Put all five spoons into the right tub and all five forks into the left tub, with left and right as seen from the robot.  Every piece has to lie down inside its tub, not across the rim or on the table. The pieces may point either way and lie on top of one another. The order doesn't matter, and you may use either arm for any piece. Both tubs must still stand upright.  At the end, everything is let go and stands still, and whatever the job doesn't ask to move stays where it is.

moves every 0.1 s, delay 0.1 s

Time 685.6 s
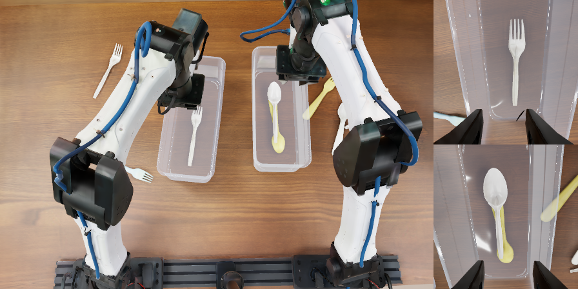C572 R546688353498600504599503489038 L478688338502600505599499489034

R567517529494538513500 L436520553507514500500
R554536523492533513500 L437529553506516501500
R543547520493529512500 L438534553505517501500
R524542512495520510500 L439534553505517500500
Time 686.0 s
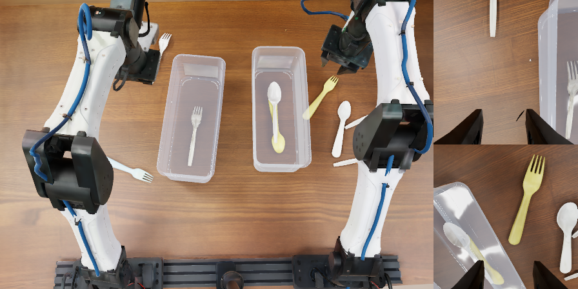C572 R572696363488599500586510451038 L452690358502598519598501481034

R512532509498513507500 L439533554506517500500
R502516502498507506500 L443534549506516500500
R499511497498505505500 L447536544505515499500
R499510497498504504500 L463537529501513499500
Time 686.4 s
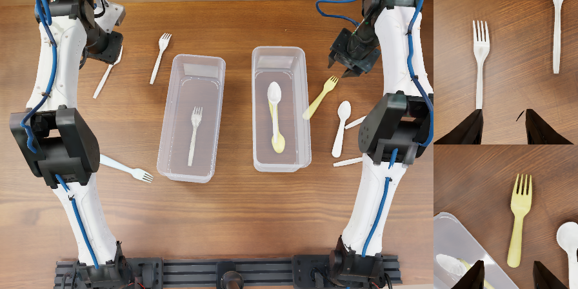C572 R574702366485599501582513444038 L430695375504596529595505470034

R499509496497503503500 L477538516497511498500
R500506497498503503500 L493531505496508497500
R500505498498503503500 L500525501496506497500
R501505497498503502500 L501521500496503497500
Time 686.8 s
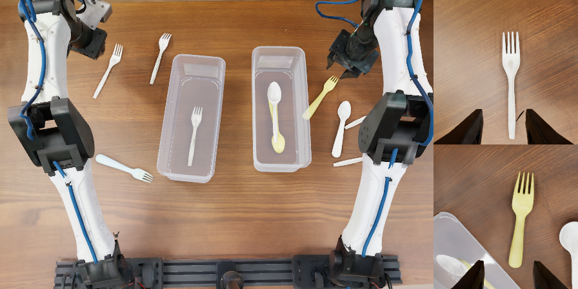C572 R574703366483599501581514443038 L425699379506595530593506463034

R502505498498502502500 L500521500496502497500
R502505498 L500522499496501497500
R501503499 L500524497495501497500
L499522497495500498500
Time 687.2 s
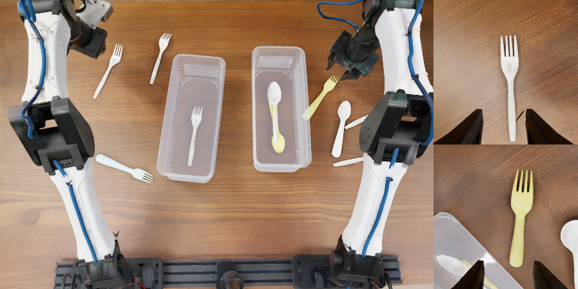C572 R574704366482598500580515441038 L425701380508595529592504461034

L499515497497500499500
L500506498
hold
hold
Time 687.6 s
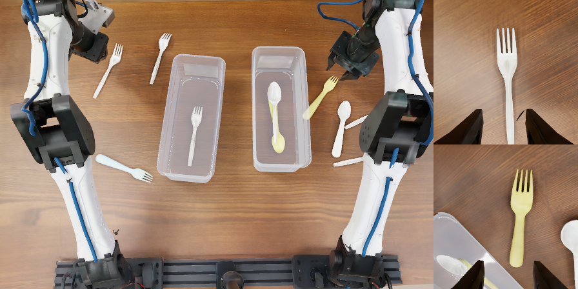C572 R574704365482598499580515441038 L425705379509596526592502461034

hold
L500498500
L500496501
L500495501
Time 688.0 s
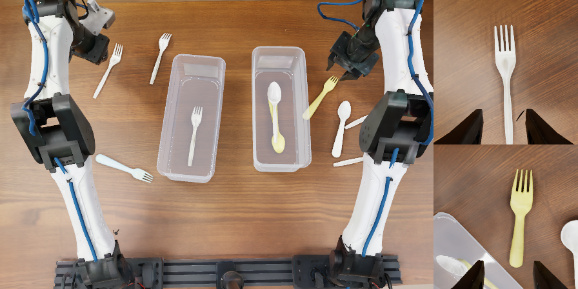C572 R574704365482598499580515441038 L425706379509596525592502461034

L500495501
R499508498498500499500 L500503500500499500500
R498516496495500499500 L500511500
R496530493489500498500 L501525497497498499500
R495540490484500496500 L501534494494497499500
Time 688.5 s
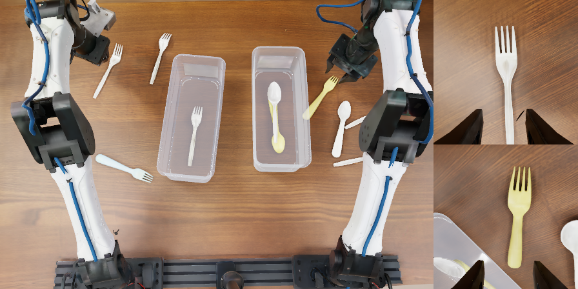C572 R574707364481598495579512440038 L425709379509596526592502461034

R495538493487500496500 L501535495494496499500
R494529499493499495500 L501540495494496499500
R496516503499499496500 L501542495494496499500
R497511504502499496500 L502540495494497499500
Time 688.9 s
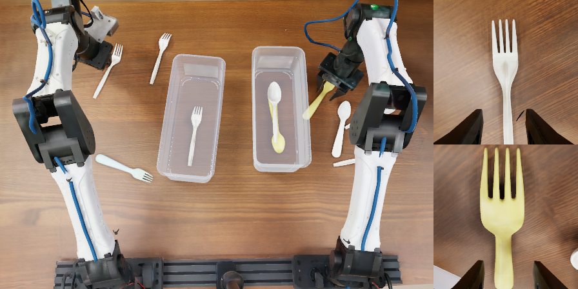C572 R572722359482596478579501439038 L425715379509596525593501462034

R498511503502499497500 L501533496495497500500
R498511500501499497500 L501529497495498500500
R498506502502499497500 L502527496495498500500
R498507502502499497500 L501527496496498500500
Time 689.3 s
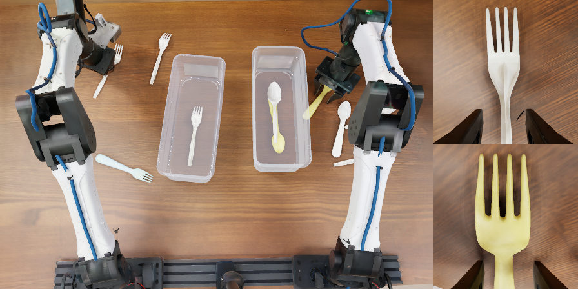C572 R572726359483596478579500439038 L425722379509597523593500463034

R498506502502499497500 L501524497496498500500
R498507502501498498500 L502523495496498500500
R498506502501498498500 L501521495496498500500
R498506502501498498500 L501519495496498500500
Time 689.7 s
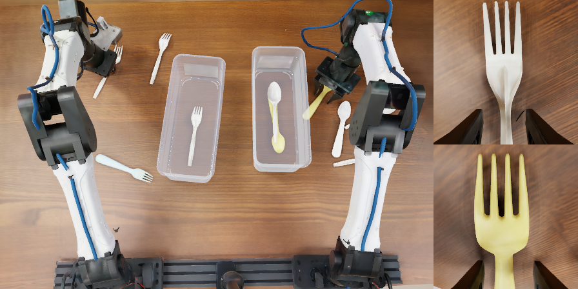C572 R572726359483596479579501438038 L425725379509597523593500463034

R498507502501498498500 L501517496496498500500
R498507502501498498500 L501516496496498500500
R498505502501498498463 L501516496496498500500
R498504502501498498463 L501516496496498500500
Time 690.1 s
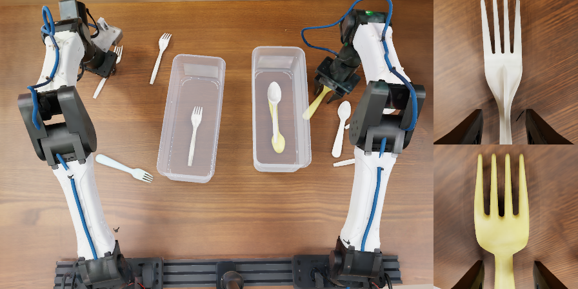C572 R572726359483596479579501438026 L425725379509597523593500463034

R498502502501498498486 L501514496496498500465
R499502502501498497489 L501512496496498500465
R501478506507498497489 L502510496496499500489
R502453510513498496489 L502509496497499500494
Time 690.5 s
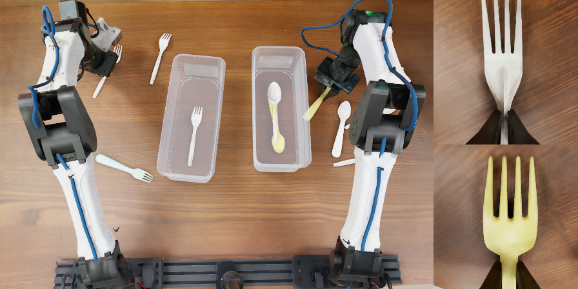C572 R572726359482596479579501438012 L425725379509597523593500464007

R507429509521499496490 L501494503500499500494
R511407510531500495490 L500480508503500501494
R515402514530500495490 L502450508505499501494
R519410514523500496490 L504423507507498502494
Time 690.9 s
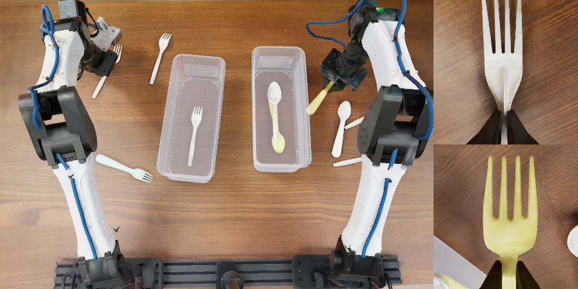C572 R572706361484599501578513439012 L425722379509597521593499464006

R519429507513500496490 L517402494507493501494
R516439500507499497490 L528384485510488502494
R499445497508496498490 L544396477510483501494
R486454497511494499490 L554419472508480501494
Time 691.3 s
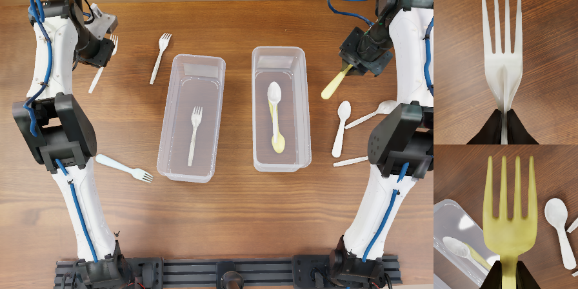C572 R576689361485599506578516439012 L432697374507597524596500472006

R460470491510490501490 L544470472500481500494
R437473486511487503490 L529509479494482500494
R418481486509484504490 L511516488494487501494
R413491484504484506490 L501505494497491502494
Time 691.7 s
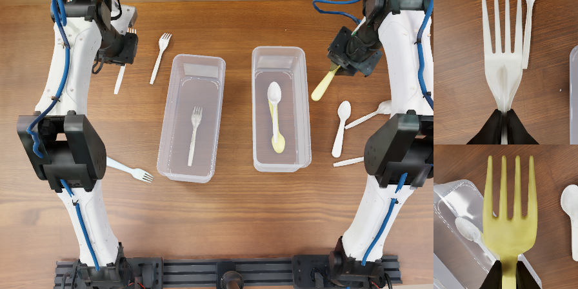C572 R564687358483598508583519448012 L445692367506597522599498484006

R414491485502486505490 L498497499500495502494
R415485487503487504490 L498497500501497502494
R414482488506487502490 L498497500
R414482489507488502490 L498497499
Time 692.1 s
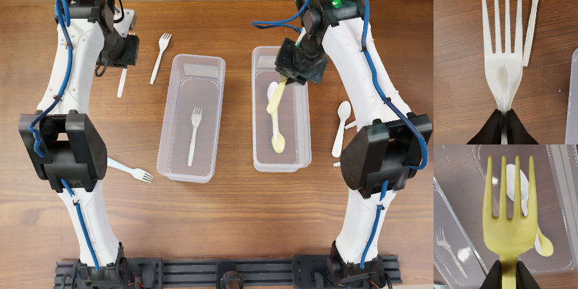C572 R535688351479598503591521465012 L445693366504598521599498490006

R415487490508488501490 L498497499
R417490491510489500490 L499496500
R422491492512490500490 L500495500
R427490494514492501490 L500495500
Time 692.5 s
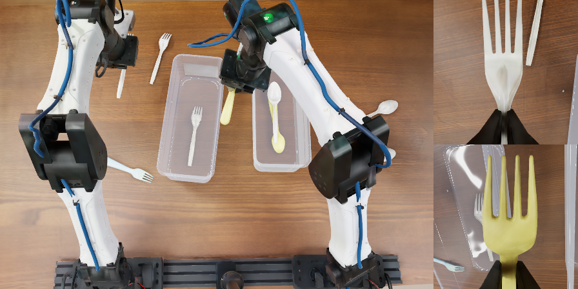C572 R502687344476597504596524484012 L444694366502598521600499491006

R447490497512495500490 L500495500
R465491500510497500490 L501494500
R483490506508500500490 L501495500
R493488509507501500490 L500495500
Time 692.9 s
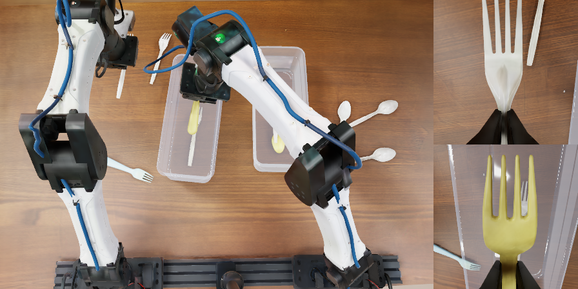C572 R489688340476597507597524492012 L444694366502598520600499491006

R495487509507502501490 L501495500
R496487507506501501490 L501496500
R496488506506501501490 L500498500
R496488505505500501490
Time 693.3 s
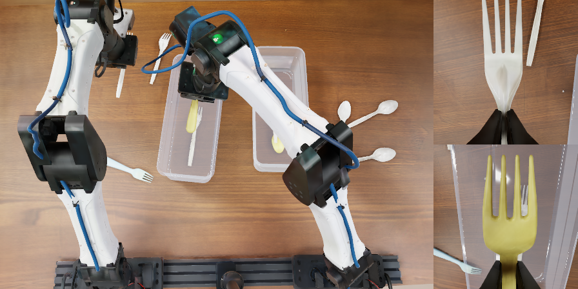C572 R489688341477597510597524492012 L444693366502598522600500491006

R496488504505500501490
R496490503504500501490
R498494501
R499495501
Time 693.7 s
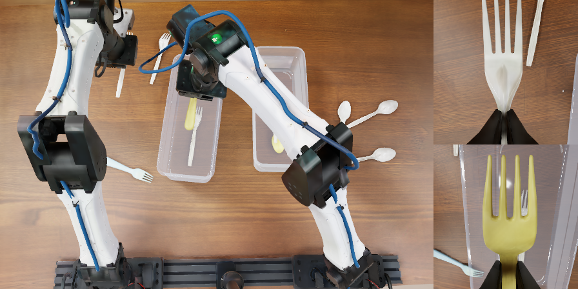C572 R488687342477596513597524493012 L444693366502598522600500491006

R500496501
R500496500
R500497500
R500497500
R500497500
R500497500
R500497500
R500497500
R500497500
R500497500
R500497500
R500509499498500499490
R501521499495500497490
R501543498491500493490
R501565497486500489490
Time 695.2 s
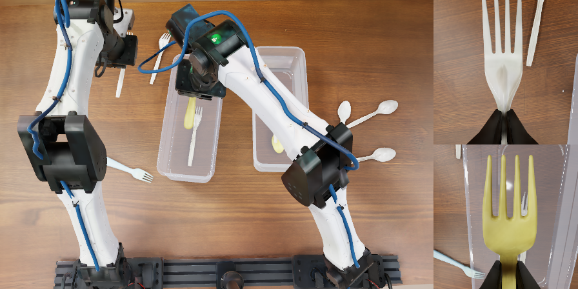C572 R487686343476596514597525493012 L444693366502598522600500491006

R502582496483500486490
R504587494481500485490
R504570494486500488490
R503554495490500492490
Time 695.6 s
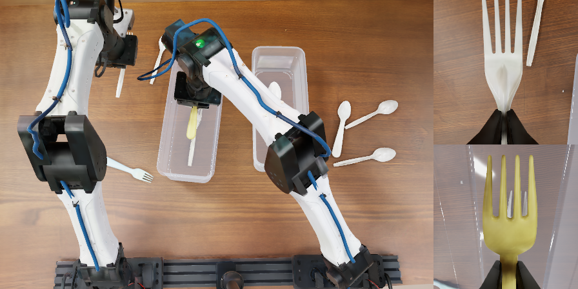C572 R487706343488599500599512490012 L444693366502598522600500491006

R503536496493500494490
R502527496494500495490
R503523495494500495518
R504522494494500495518
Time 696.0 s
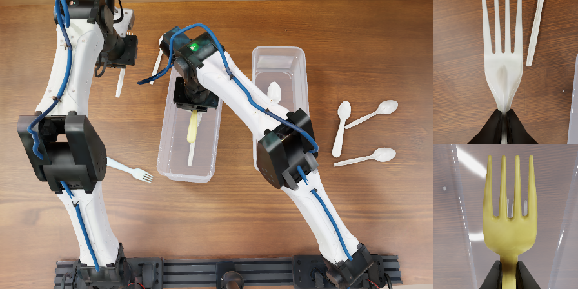C572 R487712343490599497599509490013 L444693366502598522600500491006

R503497496499500499514
R501473497504501504500
R502456496508501507508
R503443495511501510508
